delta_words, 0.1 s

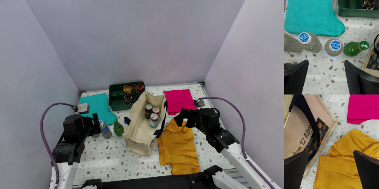R 217 669 362, -36 48 80, 92 32 22, 85. L -282 632 300, -12 58 81, 99 -3 17, 68. Camera 901, -2 78 62, 100 2 0

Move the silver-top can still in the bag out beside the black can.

R right 0 tipaway 0 L right 23 up 8 away 14 tipnear 2 ccw 2 tipleft 1 open 1
